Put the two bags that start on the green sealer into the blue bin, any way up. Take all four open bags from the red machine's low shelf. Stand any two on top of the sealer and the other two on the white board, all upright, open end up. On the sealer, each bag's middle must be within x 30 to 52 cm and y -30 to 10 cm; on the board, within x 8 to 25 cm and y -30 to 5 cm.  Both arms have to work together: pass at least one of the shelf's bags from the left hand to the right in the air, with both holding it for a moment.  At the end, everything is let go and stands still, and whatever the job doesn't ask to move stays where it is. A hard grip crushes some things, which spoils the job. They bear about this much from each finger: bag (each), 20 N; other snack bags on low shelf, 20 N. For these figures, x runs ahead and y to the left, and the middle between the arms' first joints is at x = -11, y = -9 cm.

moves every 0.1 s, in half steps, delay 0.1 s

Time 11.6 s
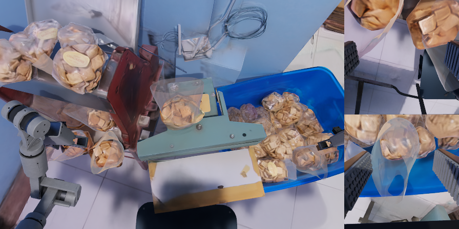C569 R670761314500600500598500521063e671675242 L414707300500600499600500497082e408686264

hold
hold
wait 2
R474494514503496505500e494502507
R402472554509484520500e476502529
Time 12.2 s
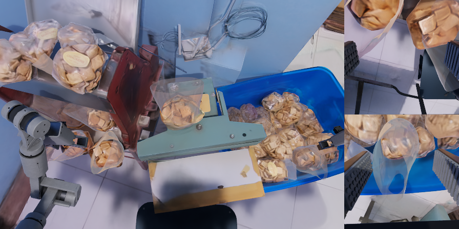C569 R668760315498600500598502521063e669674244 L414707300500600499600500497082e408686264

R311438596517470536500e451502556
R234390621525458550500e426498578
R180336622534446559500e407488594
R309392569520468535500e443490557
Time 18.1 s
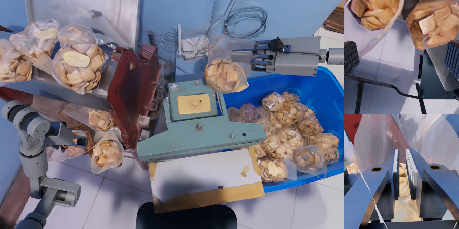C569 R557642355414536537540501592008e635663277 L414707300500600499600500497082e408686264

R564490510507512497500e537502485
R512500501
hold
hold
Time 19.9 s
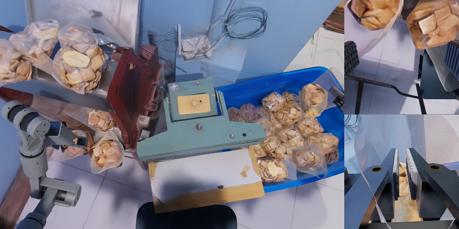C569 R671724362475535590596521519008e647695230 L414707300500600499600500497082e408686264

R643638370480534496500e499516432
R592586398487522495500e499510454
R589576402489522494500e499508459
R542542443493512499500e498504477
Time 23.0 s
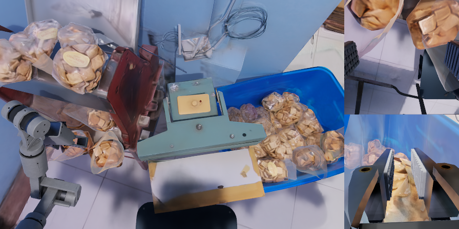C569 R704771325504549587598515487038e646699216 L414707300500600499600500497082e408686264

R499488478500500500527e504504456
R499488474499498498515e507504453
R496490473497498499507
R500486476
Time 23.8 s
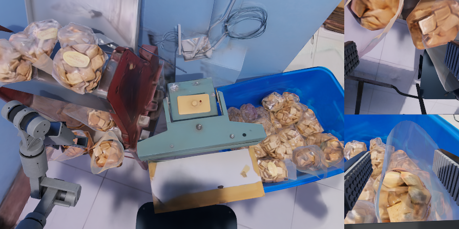C569 R704765316504549587598515487063e645700203 L414707300500600499600500497082e408686264

R499488474e505498463
R499488474e504496461
R499488474
R500486476
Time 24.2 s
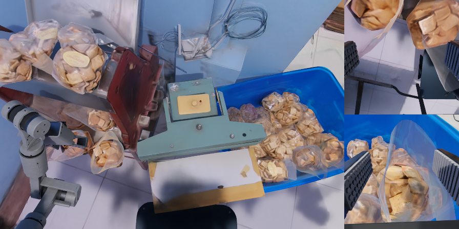C569 R703763310504549587598515487063e645700197 L414707300500600499600500497082e408686264

R500488476
R500494487
R500498496
hold
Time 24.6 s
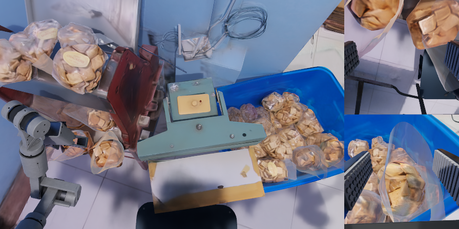C569 R704761307504549587598515487063e644700193 L414707300500600499600500497082e408686264

hold
hold
L508498503501502502500e499498503
L528492509503508503500e497492508
L552486513507514506500e496486515
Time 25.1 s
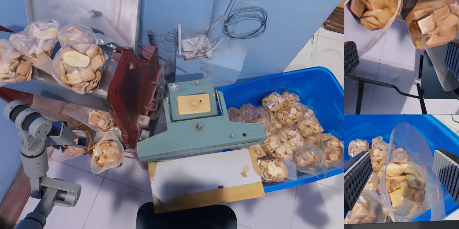C569 R703761307504549587598515487063e644700193 L417706301499600500600501495082e408685265

L570486509509518509500e497480521
L579492494505522511500e496478524
L573500477501522513500e496476524
L560508468498520514500e497478521
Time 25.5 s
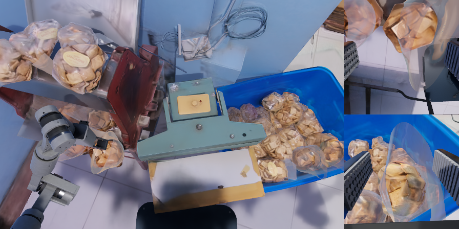C569 R703761307504549587598515487063e644700193 L433705300492600504598508481082e407681269

L541512465497516512500e499482516
L522508477499508507500e500490509
L506504493e500496504
hold
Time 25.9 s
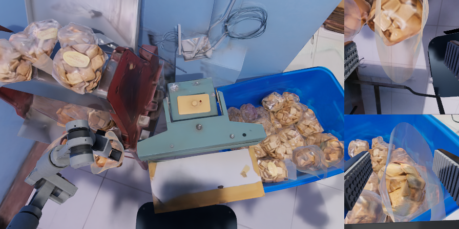C569 R703761307504549587598515487063e644700193 L439707295487599504595513473082e406678271

hold
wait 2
L498512501500500500466
L496524502500500500466
L493528499498500501473
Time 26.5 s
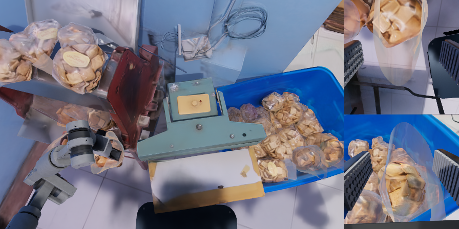C569 R703761307504549587598515487063e644700193 L439709295488599504595513473056e405679271

L493526499498498501493
L494526501500498500507
L495528503
L494526501
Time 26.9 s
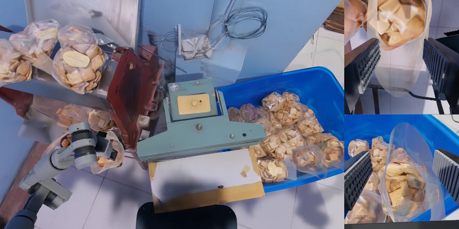C569 R703761307504549587598515487063e644700193 L439714296488599504596513474046e402680268

L494526501
L494526501
L494528501
L494528501
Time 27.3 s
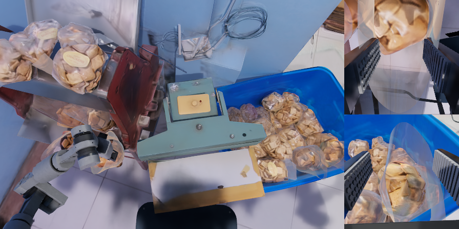C569 R703761307504549587598515487063e644700193 L438720296488599504596513474046e398682265

L494528501
L496528500
L496524500500498500500
L496506500
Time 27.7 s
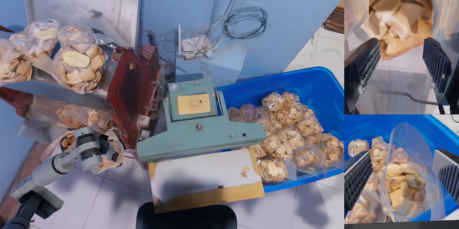C569 R703761307504549587598515487063e644700193 L437726296488599504596513474046e396683262

L497492499
L500488500500500500462
L500486500500500500462
L500486500500500500473e515504504
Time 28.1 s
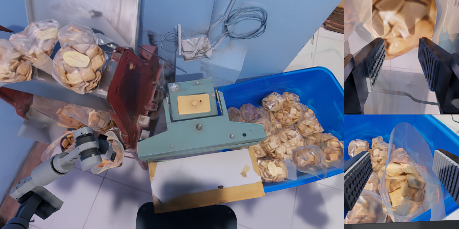C569 R703761307504549587598515487063e644700193 L436724296487599504596513475016e396683262

L501486502500500500492e516504501
L504488500
L503486501
L498486490
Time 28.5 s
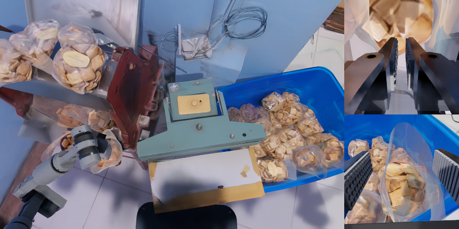C569 R703761307504549587598515487063e644700193 L436722296487599503596514475008e398683263

L495486480
L497486479
L496486478
L494486478
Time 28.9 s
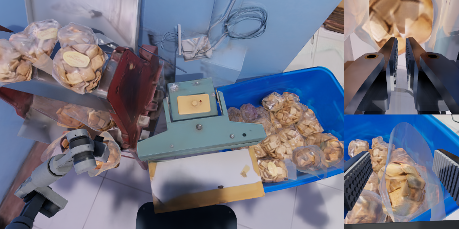C569 R703761307504549587598515487063e644700193 L435718292487599504596514475008e399684263

L497488479
L497488479
L496486478
L496486478
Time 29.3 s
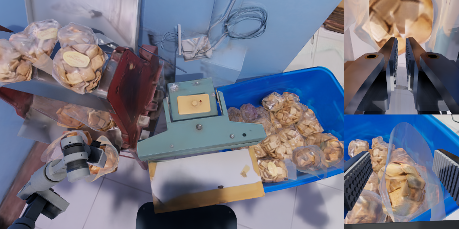C569 R703761307504549587598515487063e644700193 L433715287487599504596514475008e400685262

L497488479
L498494490
hold
hold
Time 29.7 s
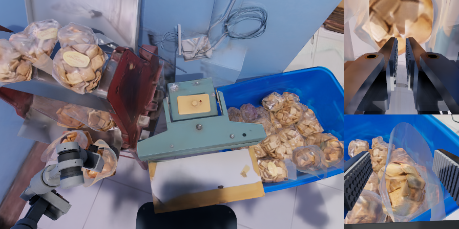C569 R703761307504549587598515487063e644700193 L433713285487599504596513474008e401685261

hold
L502498499497504499500e500498504
L503492501495516498500e491488513
L503484503489532496500e480476524
L503474501485542492500e471466533
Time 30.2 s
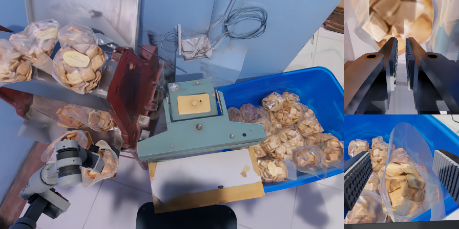C569 R703761307504549587598515487063e644700193 L434712284489599500592510461008e399683264

L502468499484546490500e468460535
L501464497483546488500e468458535
L501462493485540487500e470460531
L501468493490532489500e476468524
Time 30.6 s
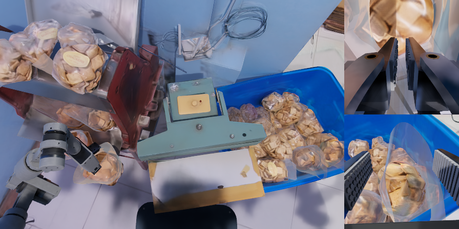C569 R703761307504549587598515487063e644700193 L434705282497599489573495432008e394676270

L500480496495520494500e487480515
L500490500497508497500e496492506
hold
hold
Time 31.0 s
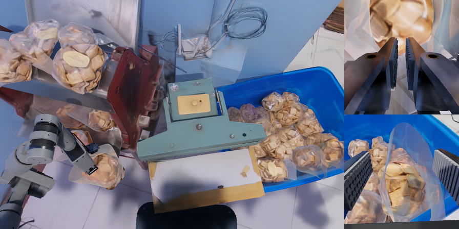C569 R703761307504549587598515487063e644700193 L435702282499599487567491426008e391672273

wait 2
L503492503500506500500e504492509
L516468510501522497500e512470532
L529438520500540496500e522442558
L533410524500552496500e531414576
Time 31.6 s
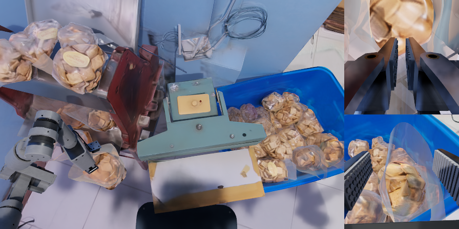C569 R703761307504549587598515487063e644700193 L438695284498599487553489416008e394664279

L534390522501562497500e537392580
L534378515501564497500e540378576
L528378507501560497500e536374563
L518388501500554500500e530384546
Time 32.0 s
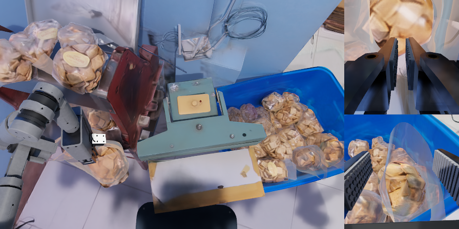C569 R703761307504549587598515487063e644700193 L444674286495599487513487402008e400646292

L511412495500542500500e525408530
L507446497502524499500e514444516
L502478499502508499500e505478506
L500496500
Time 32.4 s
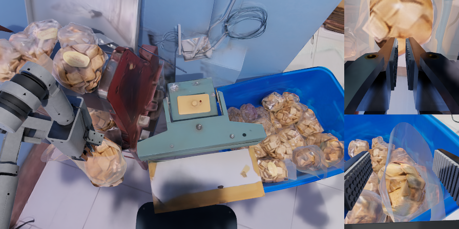C569 R703761307504549587598515487063e644700193 L446658285492599489487488402008e405629299

hold
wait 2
L528494509503492501500e520486504
L598478532509472500500e567454515
L668462559519452498500e613418516
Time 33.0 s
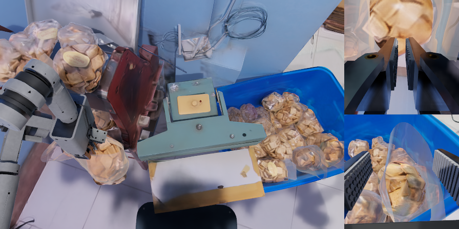C569 R703761307504549587598515487063e644700193 L452657288492599490494489401008e409625299

L695454577530444499500e635396506
L672454577537450498500e626400490
L611464554528468498500e582432486
L541484521511490499500e532472494
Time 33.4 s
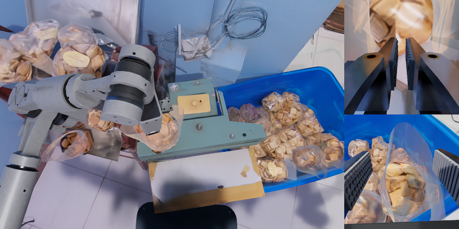C569 R703761307504549587598515487063e644700193 L491648304496599511533512406008e433608300

L505496502
hold
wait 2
R498468529504492498500e515496513
R485384595512472492500e551486544
